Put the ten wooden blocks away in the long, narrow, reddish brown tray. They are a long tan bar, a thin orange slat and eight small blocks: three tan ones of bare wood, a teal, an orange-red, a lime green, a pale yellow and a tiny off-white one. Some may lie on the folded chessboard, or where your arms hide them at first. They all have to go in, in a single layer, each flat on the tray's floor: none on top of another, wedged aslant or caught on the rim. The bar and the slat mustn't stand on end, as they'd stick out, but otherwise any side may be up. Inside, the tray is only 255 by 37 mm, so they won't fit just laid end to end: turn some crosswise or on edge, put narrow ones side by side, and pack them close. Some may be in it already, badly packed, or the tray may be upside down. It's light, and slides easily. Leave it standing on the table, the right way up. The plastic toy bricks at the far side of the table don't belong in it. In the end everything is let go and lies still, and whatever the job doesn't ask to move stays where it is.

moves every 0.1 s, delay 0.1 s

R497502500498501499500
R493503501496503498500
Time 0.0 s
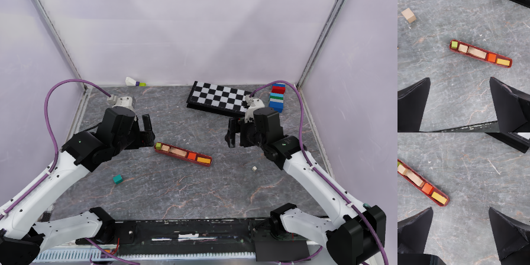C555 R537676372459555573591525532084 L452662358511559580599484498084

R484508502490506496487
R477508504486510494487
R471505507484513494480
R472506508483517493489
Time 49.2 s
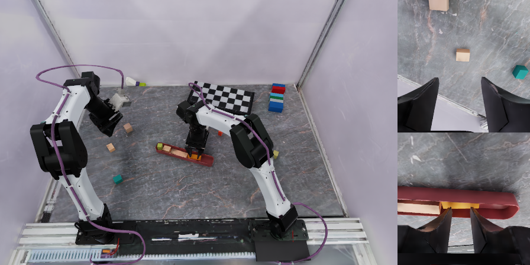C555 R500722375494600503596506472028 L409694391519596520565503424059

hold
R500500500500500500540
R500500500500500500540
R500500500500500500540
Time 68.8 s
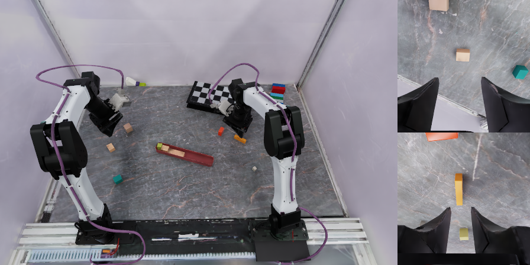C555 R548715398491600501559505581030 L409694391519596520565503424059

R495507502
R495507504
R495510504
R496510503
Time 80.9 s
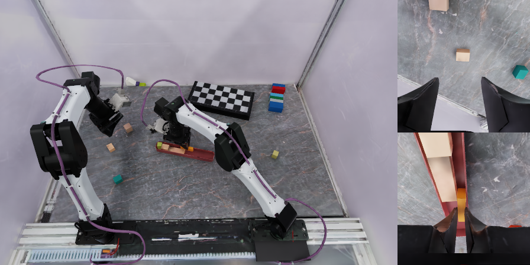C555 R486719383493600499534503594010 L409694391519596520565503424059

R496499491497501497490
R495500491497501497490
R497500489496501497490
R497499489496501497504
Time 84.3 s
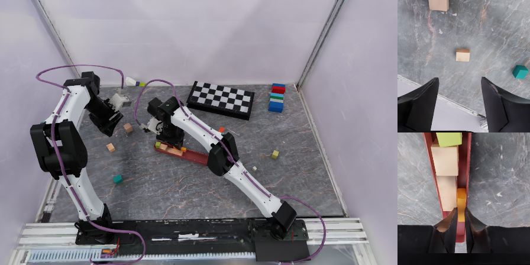C555 R478719383489599499536505593010 L409694391519596520565503424059

R481494508504500508490
R482494508504500508490
R482494508504500508490
R485494507503500507490
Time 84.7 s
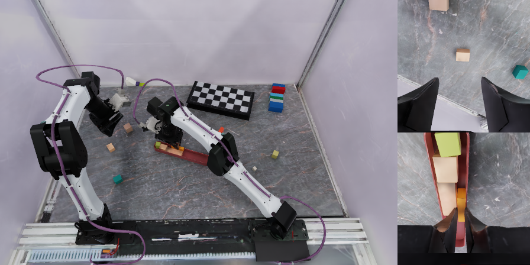C555 R476719383485599501536505593010 L409694391519596520565503424059

R487494506503500506490
R488494505503499505490
R490494505503499504490
R490494505503500504490
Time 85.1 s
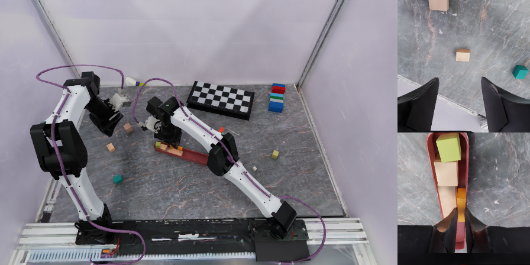C555 R475719384483599501536505593010 L409694391519596520565503424059

R490494505502499504490
R491494504502500504490
R494494503502500503490
R496494502
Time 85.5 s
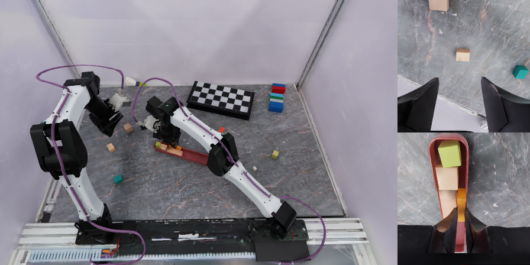C555 R473719385480598502535505593010 L409694391519596520565503424059

R498495501
R500495501
R500495500
R501495500
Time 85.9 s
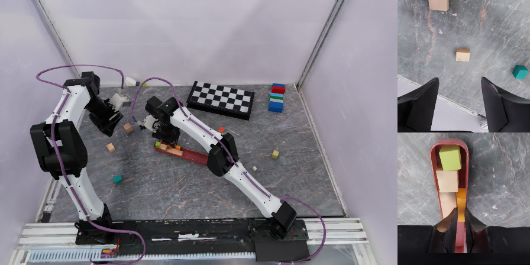C555 R472719385480598503535505593010 L409694391519596520565503424059

R501495500
R501496500
R501496500
R501496500
R501497500
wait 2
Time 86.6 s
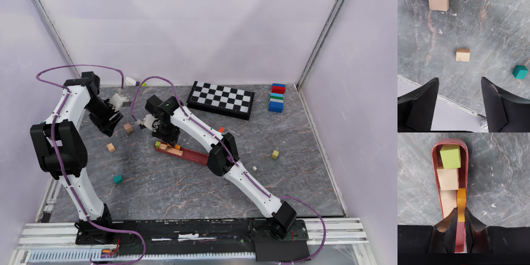C555 R472717385479598504535504593010 L409694391519596520565503424059

R501502500
R501503500
R501502500
R501502500
R501502500
R501503500
R501504499
R501505499
R501506499
R501506499
R501506499
R501506499
R501506499
R501506499
R501505499
R501505500
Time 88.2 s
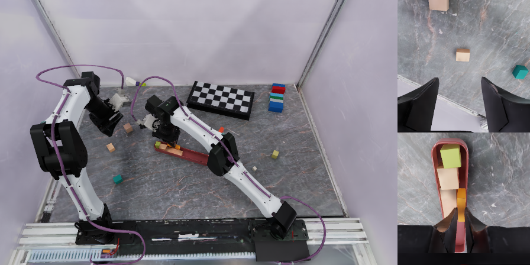C555 R472718385479598503535504593010 L409694391519596520565503424059

R500504500
R500502501
hold
R498498502
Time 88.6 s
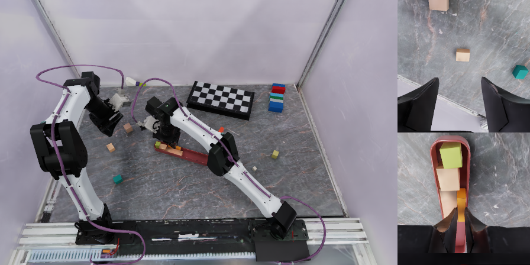C555 R473720384481598502535505593010 L409694391519596520565503424059

R498497502
R498497502
R498497502
R499498501
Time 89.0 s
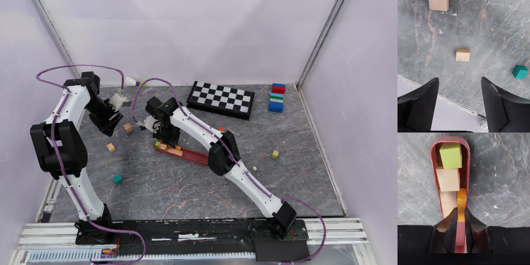C555 R472720384480598503535505593010 L409694391519596520565503424059

R500498501
R500498500
R500498500
R501498500
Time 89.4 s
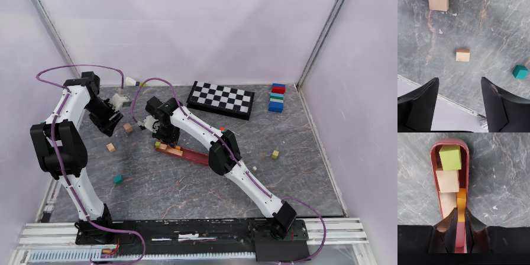C555 R472719385479598503535504593010 L409694391519596520565503424059

R501498500
R501498500500500500514
R501498500500500500506
R501498500500500500505
hold
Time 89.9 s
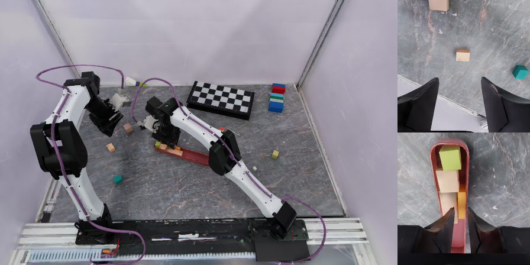C555 R472719385479598503535504593018 L409694391519596520565503424059

hold
hold
hold
R500493500500500500500
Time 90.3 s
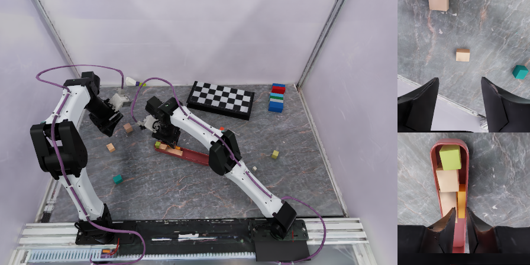C555 R472719385479598503535504593016 L409694391519596520565503424059

R499487501501500501500
R498479502503500503500
R499481501502500503500
R510491495500502500500
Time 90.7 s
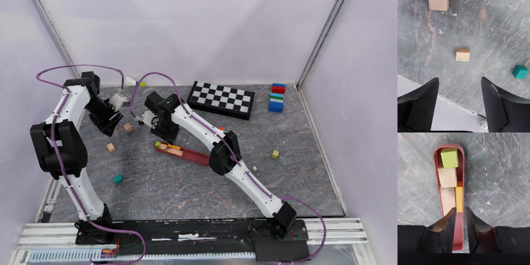C555 R471713386475597507535502594016 L409694391519596520565503424059

R518491493499503499500
R529487491500506500500
R527481499504509505500
R518489504504508505500
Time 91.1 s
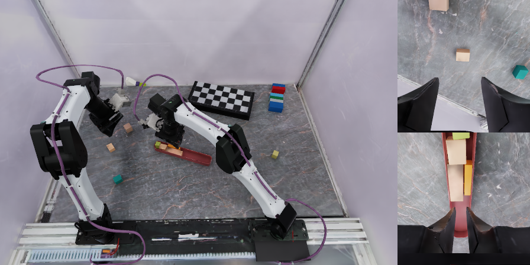C555 R480709379479598503537505593016 L409694391519596520565503424059

R523496505503510504505
R525501504503510503505
R532506496500510501500
R535500496501511501500
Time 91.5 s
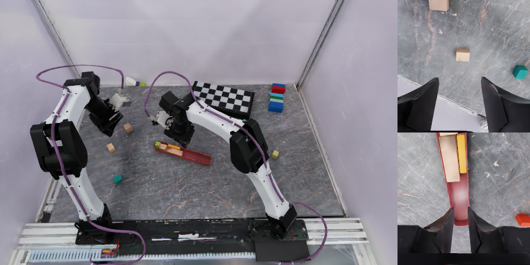C555 R488707378478597506543505590020 L409694391519596520565503424059

R535496500502512502500
R534498499502511502500
R537501497501511501506
R539504496501512500506
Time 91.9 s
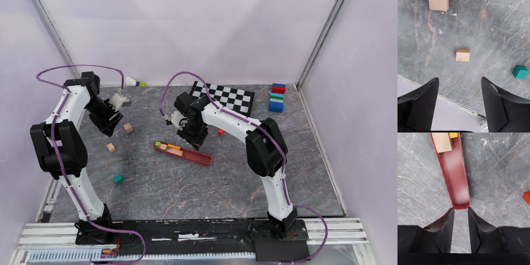C555 R502704375477597509553505585022 L409694391519596520565503424059

R538505495500511500505
R539506495500511499500
R539506495500511500500
R538507494500511499500
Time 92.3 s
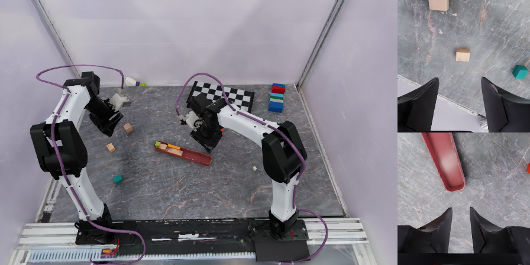C555 R515704372478597511561505579026 L409694391519596520565503424059

R540508493499511499500
R540509494500511499500
R539510494499511499500
R540512493499511499505
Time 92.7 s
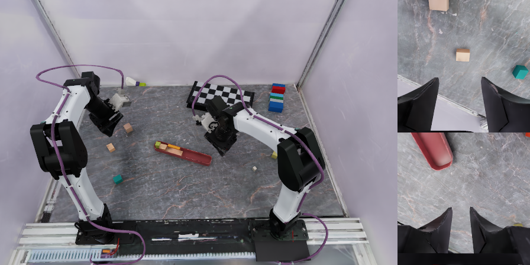C555 R528704369480597513569505572026 L409694391519596520565503424059

R541512493499511499505
R543513492498510499500
R532511494498508499500
R531513495498507499500
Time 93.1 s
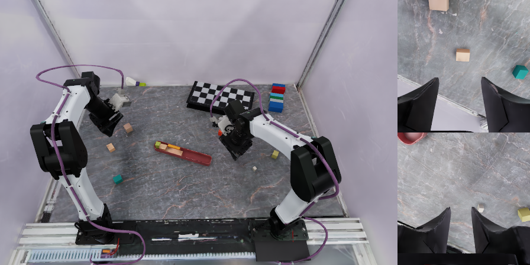C555 R542706366482597515578505562031 L409694391519596520565503424059

R531515494498505499500
R534517492498505499500
R532515494498505499500
R519511498
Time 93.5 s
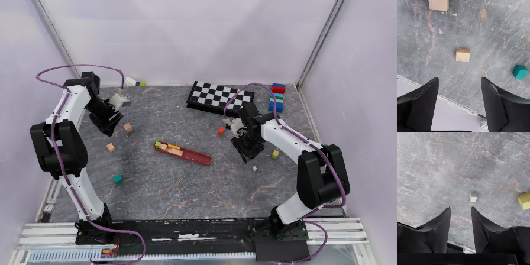C555 R551708364484597516582505556031 L409694391519596520565503424059

R513512499498501500500
R511514499
R513516497497501500500
R512514498
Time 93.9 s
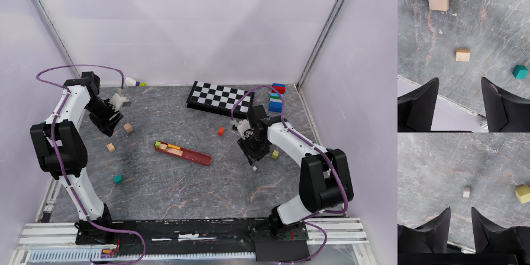C555 R556710363485597517584504553031 L409694391519596520565503424059

R509513499498500501500
R507512500
R506511499498500501500
R504512499
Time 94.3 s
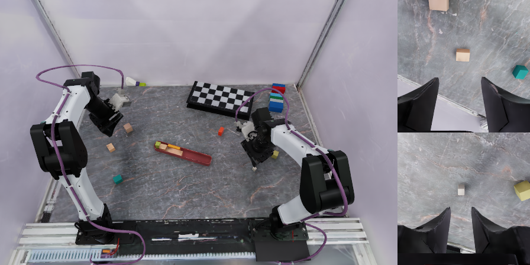C555 R560712362485597517586504552031 L409694391519596520565503424059

R502513500
R501513500
R500511500
R500509501
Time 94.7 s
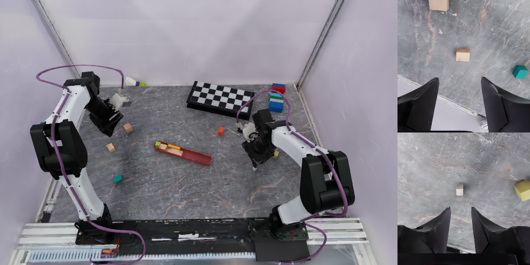C555 R561713362485597517586504551031 L409694391519596520565503424059

R500509500
R500509500497499500500
R500509500497499500500
R500508499497499500500
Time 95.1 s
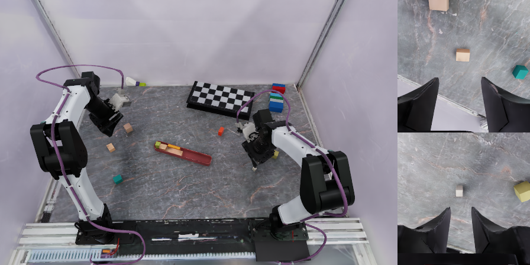C555 R560713362485597518586504552031 L409694391519596520565503424059

R501508499497500500500
R501506498
R500504498
R500501499
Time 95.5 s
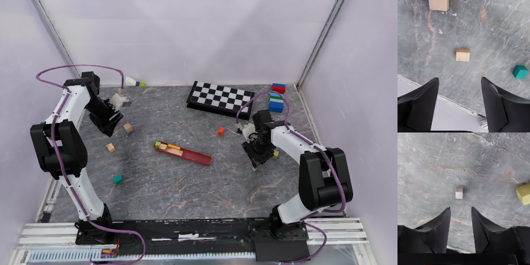C555 R561715362485598515585505552031 L409694391519596520565503424059

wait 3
R499502500
R498504500
R497507500
R497509500
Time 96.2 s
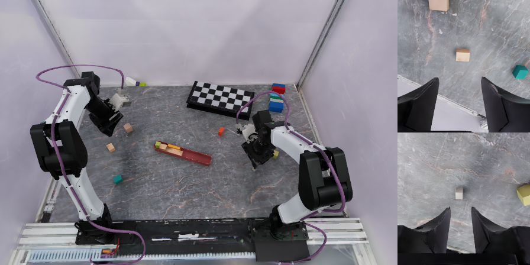C555 R561716362485598515585505552031 L409694391519596520565503424059

R497507500
R497507501
R497507502
R497507501
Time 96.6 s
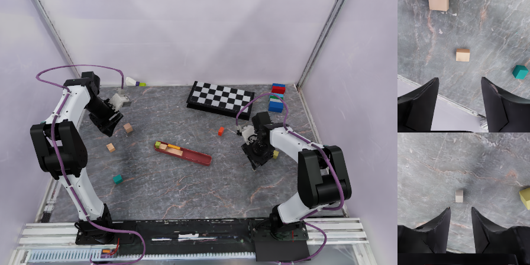C555 R561718362485598515585505552031 L409694391519596520565503424059

R497508501
R497508501
R497507501
R497507501
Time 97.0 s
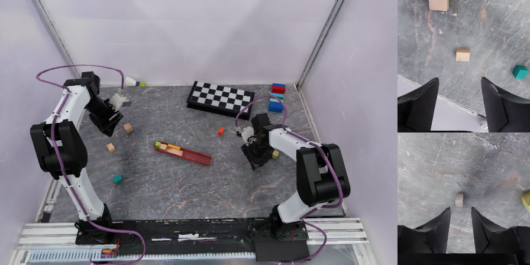C555 R561720362485598515585505552031 L409694391519596520565503424059

R497506501
R497506501
R497505500
R497503500
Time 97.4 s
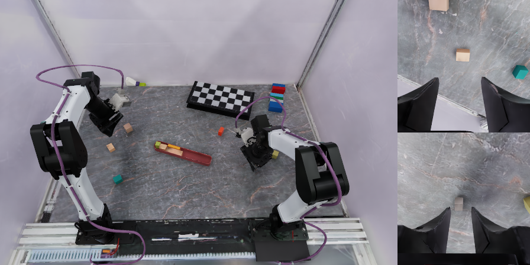C555 R561722362485598515585505552031 L409694391519596520565503424059

R497501501
R497501500
R497501500
R498501500
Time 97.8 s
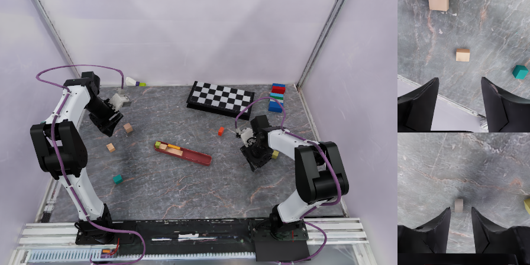C555 R560723362485598515585505552031 L409694391519596520565503424059

hold
hold
hold
hold
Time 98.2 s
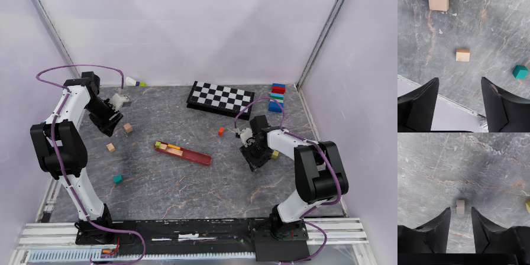C555 R560723362485598515586505551031 L409694391519596520565503424059

R501500499499500500486
R500500499499500500486
R500500499499500500489
hold
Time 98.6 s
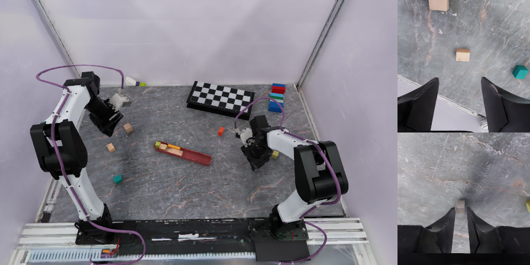C555 R560723362485598515586506551017 L409694391519596520565503424059

hold
hold
R500499500500500500490
R500499500500500500490
R500499500500500500493
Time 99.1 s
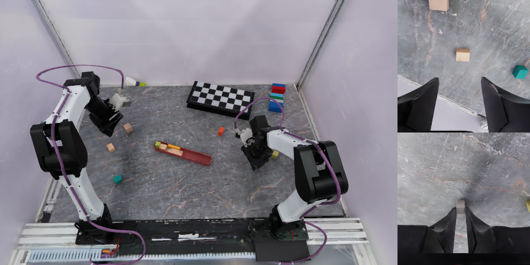C555 R560723362485598515586506551011 L409694391519596520565503424059

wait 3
R500495502502500500504 L503502506499500501500
R500491503503500500500 L506504512498501502500
R499489504504500501500 L512509524496503504493
R498487506505500501500 L517514533495504506493
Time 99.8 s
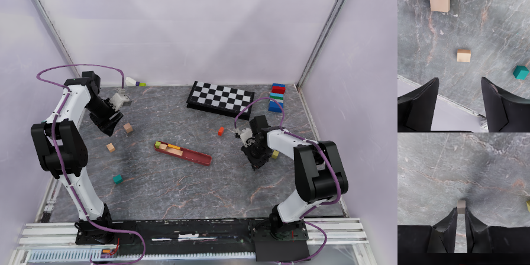C555 R560723362485598515586506551011 L409694393519596519565503424058

R497486507506500501500 L518515531494504506495
R491481509507498501500 L517519528493503507500
R484477512507496501500 L514520526493502508500
R480475513507495501500 L512520525494502508500
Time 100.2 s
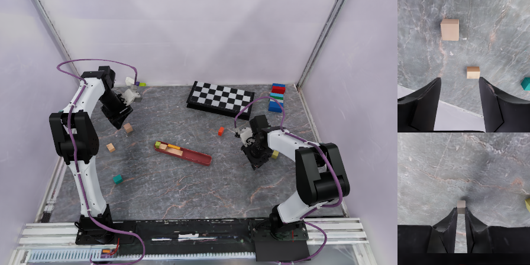C555 R558721362484597516585505553011 L416700406515598514560503420053

R471472517505493501500 L511522519494502507500
R465473517504492500500 L508522512494501506500
R462475516502491500500 L505519508495501505500
R460481513499491499500 L502513505497500504500
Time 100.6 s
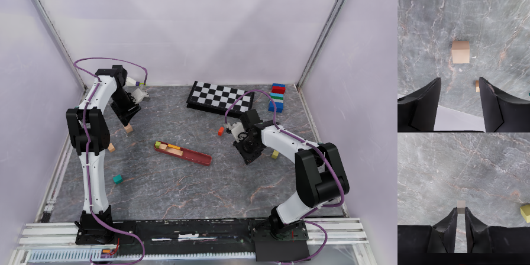C555 R549714366481596519580504560011 L419706413511599510557502418053

R461487510497491498500 L501509502498500503500
R461487510497491497500 L501506500499499503500
R459487510498490497500 L501504500
R459488511498490497500 L501503500
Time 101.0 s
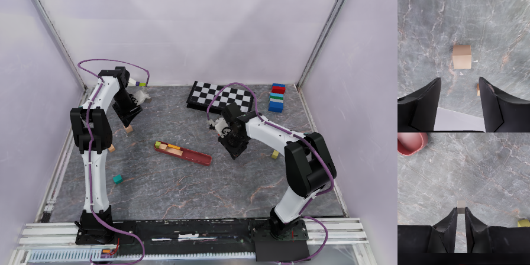C555 R535711369480597514572505569011 L420709413509599508557502418053

R460489511498490497500 L501503500
R459491511498489497500 L501504500
R459493510498489497500 L501503500
R460494510498489497500 L501503500
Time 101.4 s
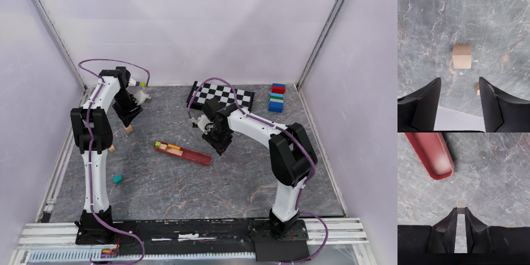C555 R520708372481598510563505577011 L420709413508599508558502418053

R460495510498488496500 L500503501
R460496510498488496500 L499502501
R461497510498487496500 L499501501
R463500509498487496500 L500498501
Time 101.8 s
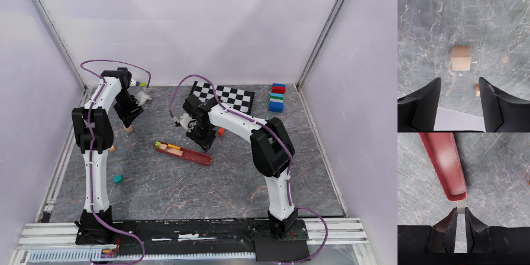C555 R504708375482598505554506584011 L420710413507599507558502418053

R468502507498487496500 L500497502
R474502506499489496500 L500497501
R479502504499490496500 L500497501
R487499503499492497500 L500498501
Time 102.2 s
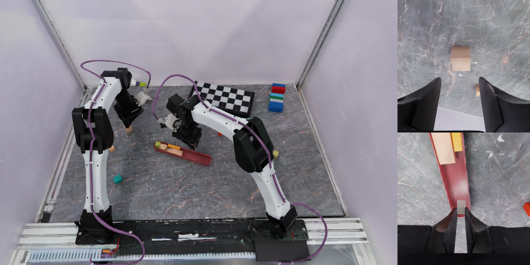C555 R493710377484599502545506589011 L420710413507599507558502418053

R490500503500493498500 L500498501
R494501503500494498500 L500498501
R493502503500495498500 L500498501
R491503504500495499500 L500498501
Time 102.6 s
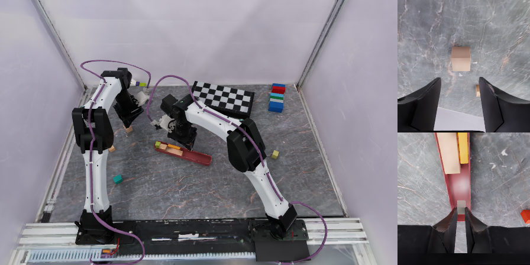C555 R490711377486599500542506590011 L420710413507599507558502418053

R491503503500495499500 L500498501
R493502503501495499500 L500498501
R495502503501495499500 L500498501
R496503503501496499500 L500498500
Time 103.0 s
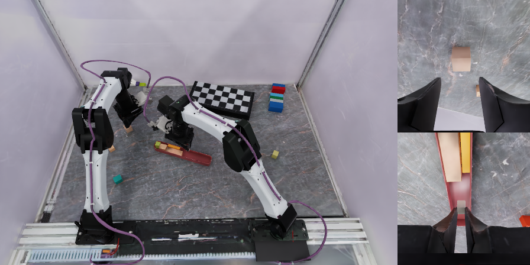C555 R487713378487599499540506591011 L420710413507599507558502418053

R498502503501497499500 L500498501
R498501503501497500500
R499499503501497500500
R499498503502497500500
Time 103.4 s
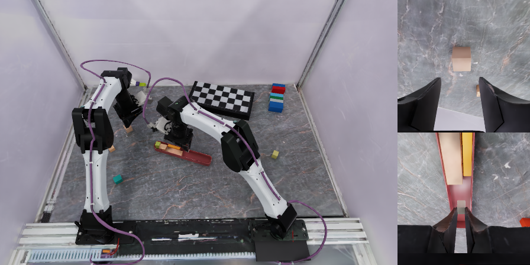C555 R487714378487599499540506592011 L420710413507599508558502418053

R499498503502497500500
R499498503502497500500
R499498503
R498498502
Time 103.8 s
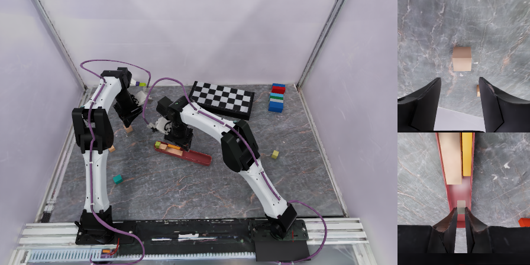C555 R487714378488599499538506592011 L420710414507599508558502418053

R498498502
R498498502
R498498502
R499499501
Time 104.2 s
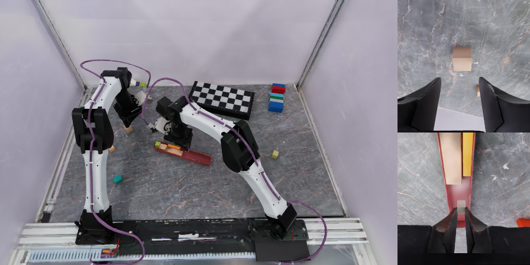C555 R487713378487599500537505593011 L420710414507599508558502418053

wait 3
R500503500
R501505501
R501508501
R501511501
R502511501
